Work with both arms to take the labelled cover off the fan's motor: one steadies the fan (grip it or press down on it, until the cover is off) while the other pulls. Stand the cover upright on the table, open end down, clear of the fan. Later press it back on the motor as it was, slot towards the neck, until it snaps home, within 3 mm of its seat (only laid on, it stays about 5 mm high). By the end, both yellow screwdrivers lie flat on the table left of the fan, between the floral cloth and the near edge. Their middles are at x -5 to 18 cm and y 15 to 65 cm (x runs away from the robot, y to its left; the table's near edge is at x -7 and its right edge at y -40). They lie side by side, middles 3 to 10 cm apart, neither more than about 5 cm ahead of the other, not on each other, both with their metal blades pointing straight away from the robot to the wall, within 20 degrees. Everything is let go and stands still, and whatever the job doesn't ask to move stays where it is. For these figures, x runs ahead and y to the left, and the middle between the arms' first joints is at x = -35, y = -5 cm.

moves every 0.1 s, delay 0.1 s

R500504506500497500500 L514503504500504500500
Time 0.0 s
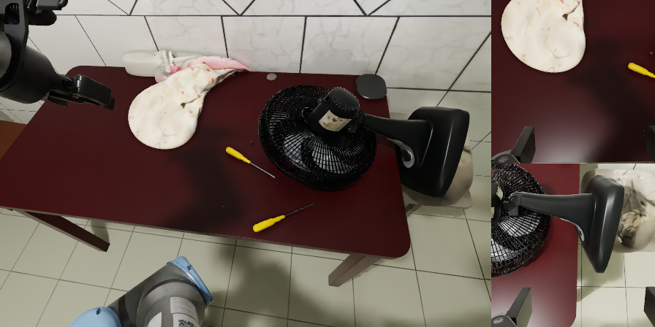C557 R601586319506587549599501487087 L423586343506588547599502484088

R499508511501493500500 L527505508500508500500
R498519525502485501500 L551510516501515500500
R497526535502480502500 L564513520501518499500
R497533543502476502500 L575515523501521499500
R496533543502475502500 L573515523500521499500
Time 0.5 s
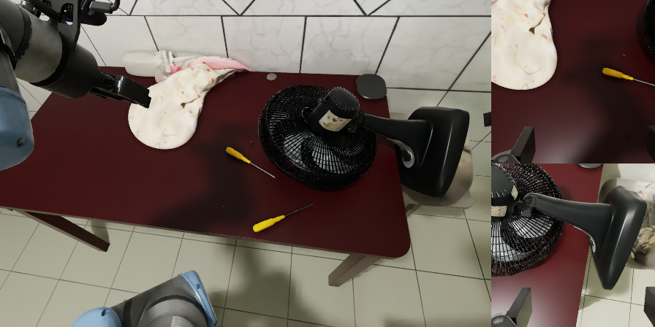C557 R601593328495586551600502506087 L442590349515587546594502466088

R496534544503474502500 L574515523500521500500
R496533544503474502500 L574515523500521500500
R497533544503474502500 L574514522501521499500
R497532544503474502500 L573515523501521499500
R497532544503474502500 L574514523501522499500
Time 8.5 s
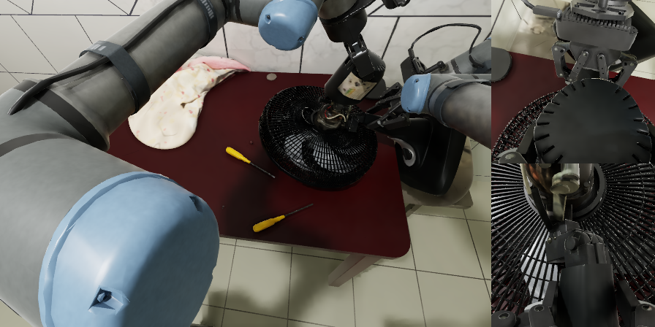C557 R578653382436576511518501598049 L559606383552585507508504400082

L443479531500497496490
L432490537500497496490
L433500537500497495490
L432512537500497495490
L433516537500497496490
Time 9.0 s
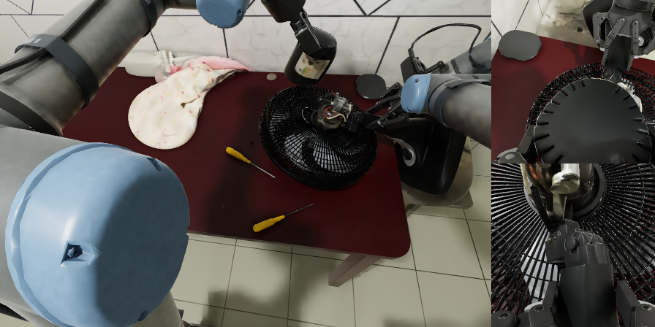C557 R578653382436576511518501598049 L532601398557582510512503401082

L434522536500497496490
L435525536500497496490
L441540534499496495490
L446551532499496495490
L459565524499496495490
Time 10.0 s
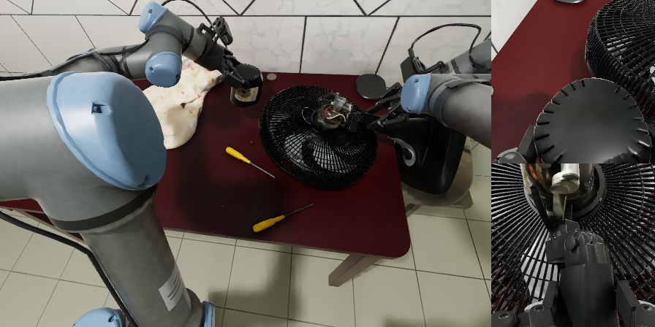C557 R578653382436576511518501598049 L491644421567572517523501403082

L496566503499497497490
L497551501499498497490
L499533501
L499525500
L500514500
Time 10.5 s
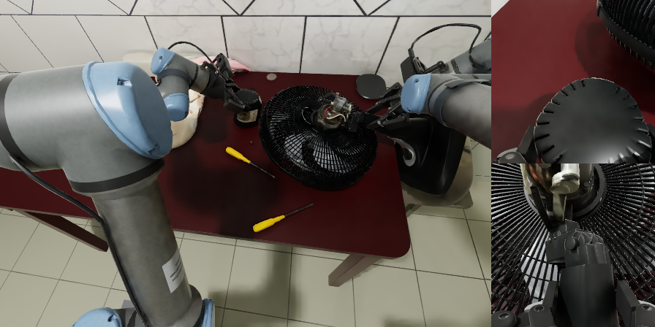C557 R578653382436576511518501598049 L490667422569570519526500403082

L500509499
L500505499
L500505499
L500505499
L500505499
L500503500
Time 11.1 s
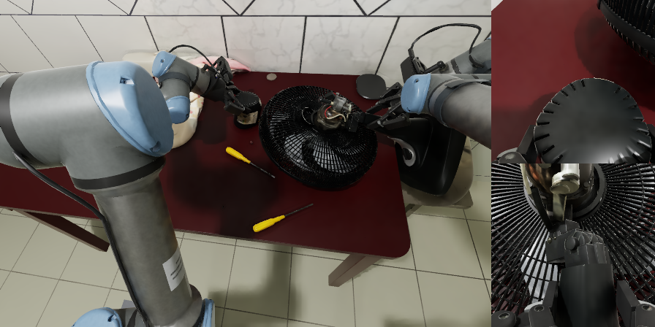C557 R578653382436576511518501598049 L490669422569570519526500403082

hold
hold
hold
hold
L500500500500500500514
L499500500500500500506
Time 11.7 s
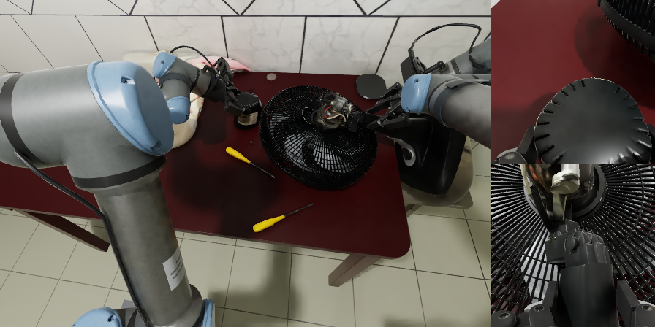C557 R578653382436576511518501598049 L490669422569570518526499403082

L497495499500500500507
L495491498
L490477497
L486465496
L483457486501505503500
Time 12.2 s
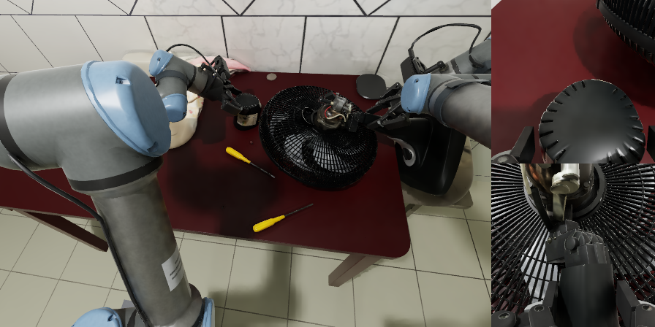C557 R578653382436576511518501598049 L487666421569570518526499403088

L483457477502510505500
L485467453503524512500
L487479437505533517500
L489506429505540521500
L490526434505540520500
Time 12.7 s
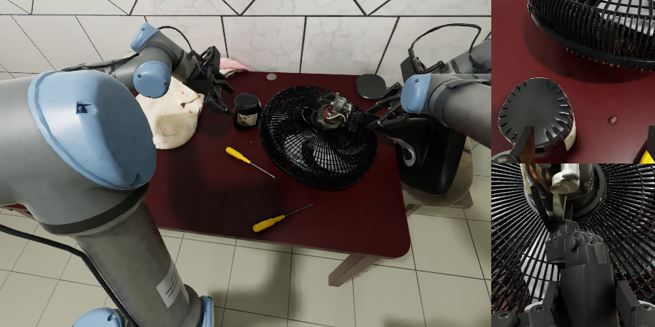C557 R578653382436576511518501598049 L480653403560580500495503400088

L492547447504538519500
L495551458505536518500
L498543475504526514500
L499534484502519509500
L500516494500508504500
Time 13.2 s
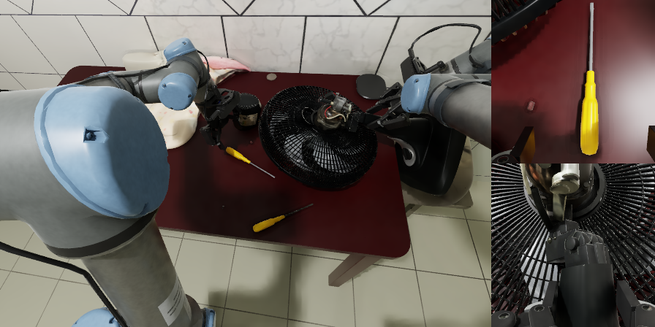C557 R578653382436576511518501598049 L477672383531593481444501417088

L500507497500504502500
hold
hold
L502509500500499500463
L503518500500497500463
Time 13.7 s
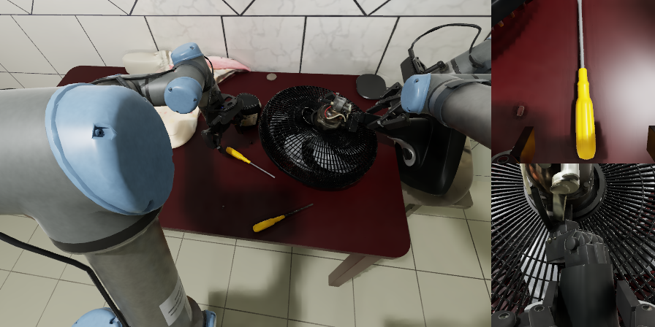C557 R578653382436576511518501598049 L477675382527594479440500420087

L504527498500497500465
L505527496500498500482
L505523496
L504517497
L502509498
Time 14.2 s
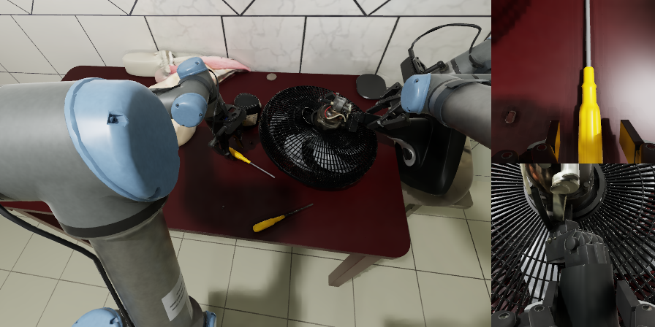C557 R578653382436576511518501598049 L479685381528594480442500418051

L501504498
hold
hold
L501501499500500500460
L501500500500500500460
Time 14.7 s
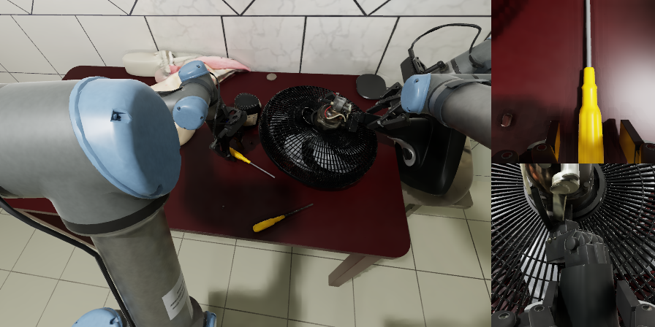C557 R578653382436576511518501598049 L479687381528594480442500418050

L500500500500500500460
L500500500500500500469
L500500500500500500481
L500500500500500500481
L489495508500500500481
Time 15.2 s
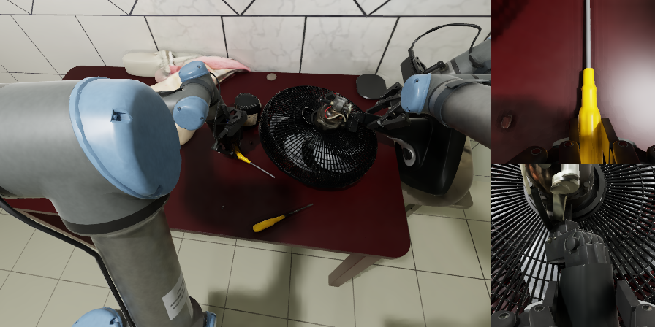C557 R578653382436576511518501598049 L479687381528594480442500418020

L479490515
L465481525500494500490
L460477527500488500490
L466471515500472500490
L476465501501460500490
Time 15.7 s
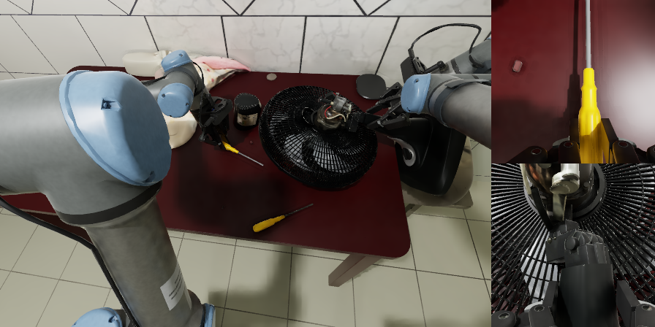C557 R578653382436576511518501598049 L466680390531594483455499411020

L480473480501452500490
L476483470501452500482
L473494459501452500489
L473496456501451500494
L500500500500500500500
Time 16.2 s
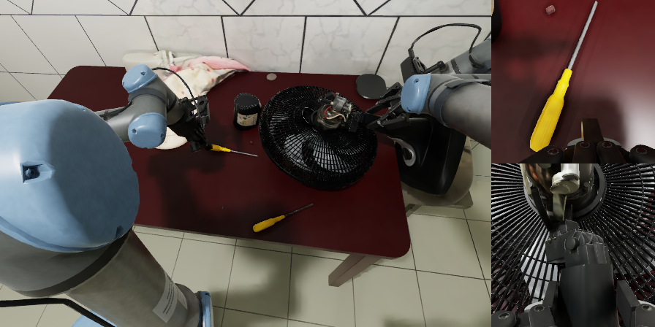C557 R578653382436576511518501598049 L457674377534594507522499402001

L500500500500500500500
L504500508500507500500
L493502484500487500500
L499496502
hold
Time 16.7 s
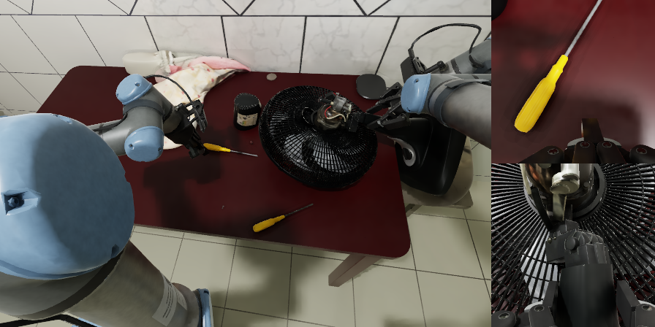C557 R578653382436576511518501598049 L456674375533594509529499404001

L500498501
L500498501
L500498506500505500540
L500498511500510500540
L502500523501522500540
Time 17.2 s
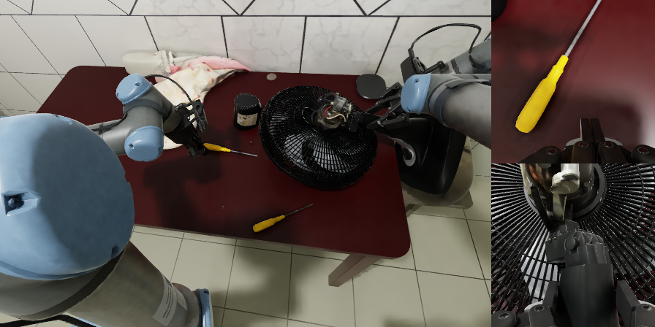C557 R578653382436576511518501598049 L456673377533594508524500403016

L503503530501530500535
L503503533501533500521
L502503529500530500508
L502503520499521500500
L501503514499514500500
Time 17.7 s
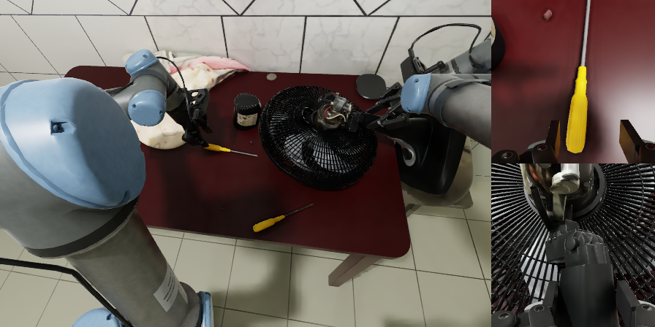C557 R578653382436576511518501598049 L457673389534594495483501401051

L501503505499505500500
L501504502
L501504499
L501503499
L500503499
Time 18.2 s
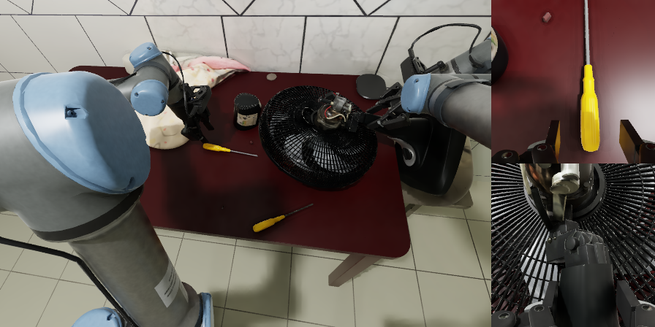C557 R578653382436576511518501598049 L457673391533594492475501403051

L500503499
L500503500
hold
hold
hold
hold
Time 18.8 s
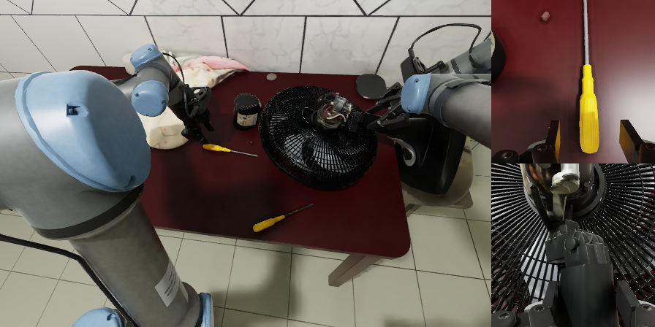C557 R578653382436576511518501598049 L457674391534594492475500403051

L503509499
L505519497
L508528496
L508530496500499500500
L507525497
L505519498
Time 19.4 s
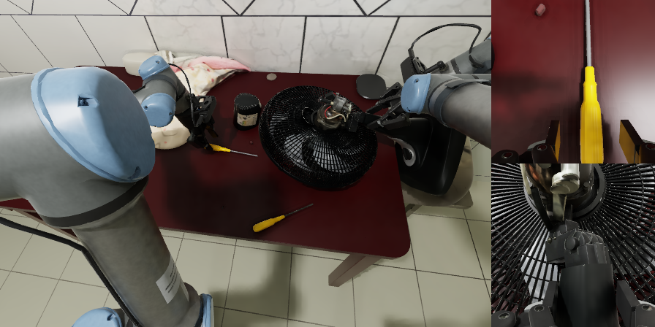C557 R578653382436576511518501598049 L459683390534594492476501403051

L502509499
L501504499
hold
hold
hold
L500500499500500500460
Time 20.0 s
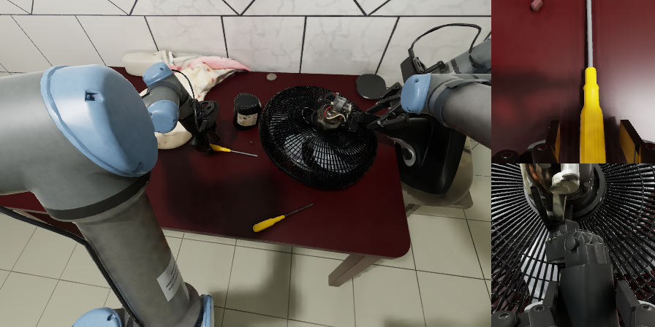C557 R578653382436576511518501598049 L460687390534594492476501403051

L500500500500500500460
L500500500500500500460
L501499501500500500469
L501500500500500500481
L501500500500500500481
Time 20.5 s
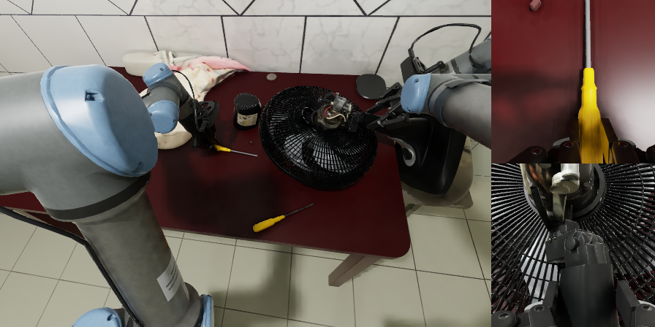C557 R578653382436576511518501598049 L460687390534594492476500403020

L500488499500498500481
L499475499500495500490
L494462490500484500490
L489458482501475500490
L484470469500463500490
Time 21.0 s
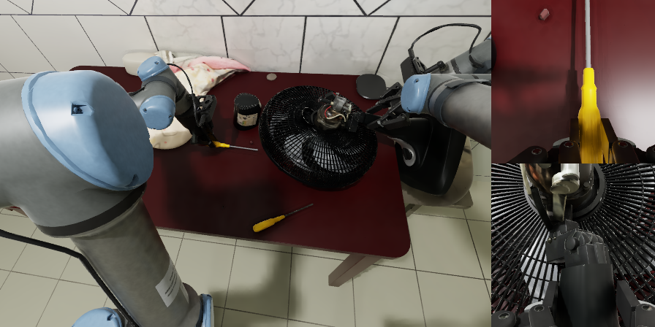C557 R578653382436576511518501598049 L459678388534594496488500401020

L481483465500459501490
L478496459500455500490
L477499457501456501490
L477501454501455500490
L477500455500456501490
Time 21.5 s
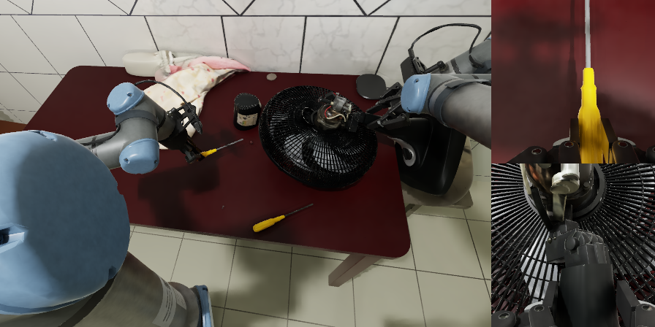C557 R578653382436576511518501598049 L451673370529594517551500414020

L476500455500455500490
L475501455500456500490
L477508459501458500490
L480514463501461501490
L488525478500473501490
